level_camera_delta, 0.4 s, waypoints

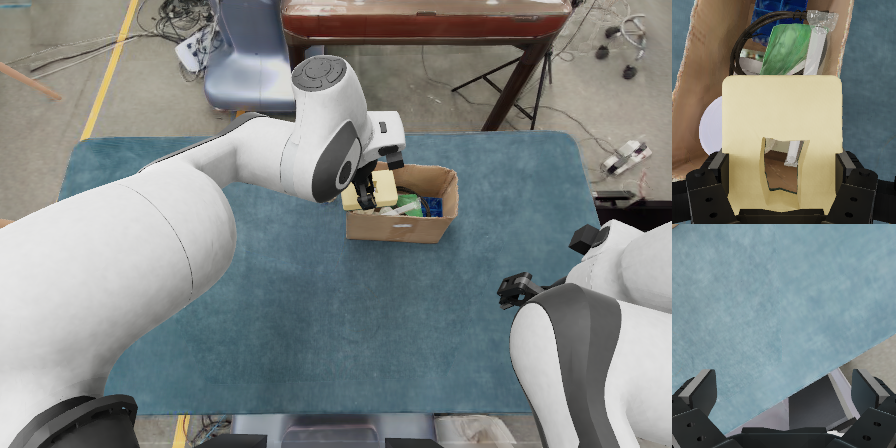R 292 559 80, 0 100 0, 84 0 -55, 85. L 61 654 352, 26 97 3, 12 0 -99, 58. Camera 863, -1 92 39, 100 1 0

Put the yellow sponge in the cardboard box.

R500500500500500500501 L519498522499496500460
